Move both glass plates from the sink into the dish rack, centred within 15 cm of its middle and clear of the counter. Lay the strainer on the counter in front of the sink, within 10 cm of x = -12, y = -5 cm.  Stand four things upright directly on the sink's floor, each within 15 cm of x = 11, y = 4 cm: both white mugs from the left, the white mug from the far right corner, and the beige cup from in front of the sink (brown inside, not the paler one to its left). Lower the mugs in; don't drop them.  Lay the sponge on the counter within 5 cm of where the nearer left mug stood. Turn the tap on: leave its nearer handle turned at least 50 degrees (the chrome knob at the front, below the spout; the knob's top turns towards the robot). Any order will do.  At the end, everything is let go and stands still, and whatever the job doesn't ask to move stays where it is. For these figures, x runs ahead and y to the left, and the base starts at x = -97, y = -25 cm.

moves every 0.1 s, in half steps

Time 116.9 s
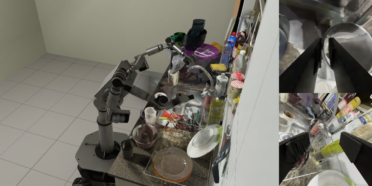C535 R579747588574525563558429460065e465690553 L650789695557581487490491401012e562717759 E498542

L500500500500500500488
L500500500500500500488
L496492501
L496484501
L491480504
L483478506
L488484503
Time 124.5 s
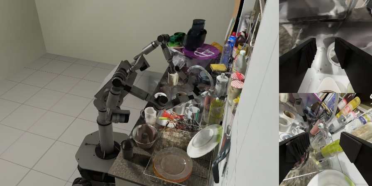C535 R579747588574525563558429460065e465690553 L626807694570571487472510405038e542704745 E498542

L541408498532534463500e457476494
L539398499535534459500e453476495
L534390496539536458500e449476494
L528386497543536457500e443476495
L521386501545532456500e444478497
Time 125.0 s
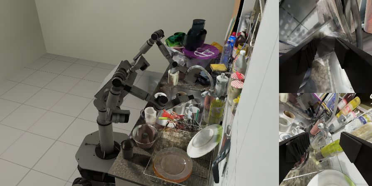C535 R579747588574525563558429460065e465690553 L636779694588545482457557430038e529698743 E498542

L513388503545530458500e442480498
L505392505548528460500e442482498
L500398508548522460500e444486499
L496406509545520464500e446488499
L493418512544518469500e449490500
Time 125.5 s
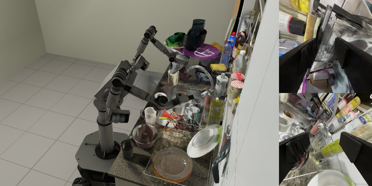C535 R579747588574525563558429460065e465690553 L636752695595521475473593475038e514694743 E498542

L492428516540512472500e455494501
L492440516533508476500e463496501
L493452512526508481500e469496501
L494468510520506487500e478498501
L496480507511502493500e487500499
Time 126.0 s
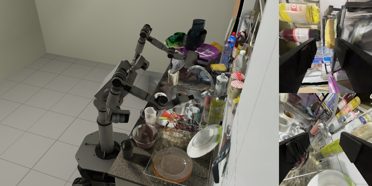C535 R579747588574525563558429460065e465690553 L634739699595511472489599502038e506693743 E498542

L499492502e494500499
hold
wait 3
L507508504501500498508
L514518507501500498508
L510516506
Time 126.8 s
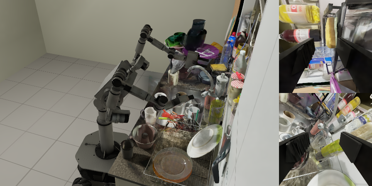C535 R579747588574525563558429460065e465690553 L635740699596509472492600504046e507693742 E498542

L512514505
L519514504
L519516504
L520510499
L523504494
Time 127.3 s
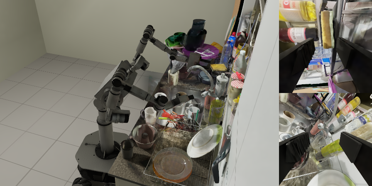C535 R579747588574525563558429460065e465690553 L640743699596510472491600504046e513694741 E498542

L523504494
L519504495
L517504494
L516502496
L510502498
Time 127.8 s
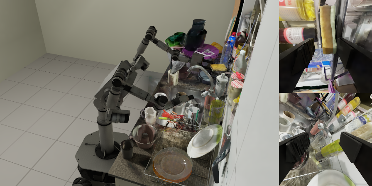C535 R579747588574525563558429460065e465690553 L645744698596510472491600504046e517696740 E498542

L510500498
L512502497
L508502498
L502500500500500500463
L500500500500500500463
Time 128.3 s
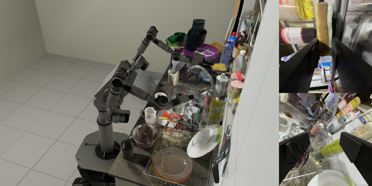C535 R579747588574525563558429460065e465690553 L647744698596510472491599505019e519696740 E498542

L500500500500500500488
L500500500500500500494
L500498500500500500494
L500500500500500500494
L494492501
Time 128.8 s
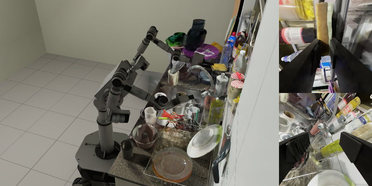C535 R579747588574525563558429460065e465690553 L647744698596510472491600504016e519696740 E498542

L491484504
L487478505
L483478506500500500504
L486482503
L494492501
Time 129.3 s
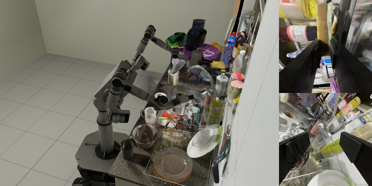C535 R579747588574525563558429460065e465690553 L644740700596510473491600503016e515694743 E498542

hold
hold
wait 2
L498498499e500500502
L497492495498500499500e498500500
L493486489493500498500e496500499
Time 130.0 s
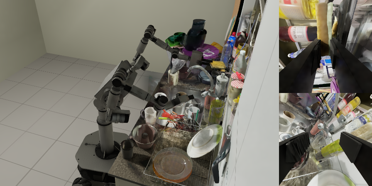C535 R579747588574525563558429460065e465690553 L644739699596509473491600502016e514694743 E498542

L488482486493498496500e494498499
L486476483492496494500e492498500
L484474483491496496500e489498498
L480474486491494496500e485498499
L477474491490492494500e485498499
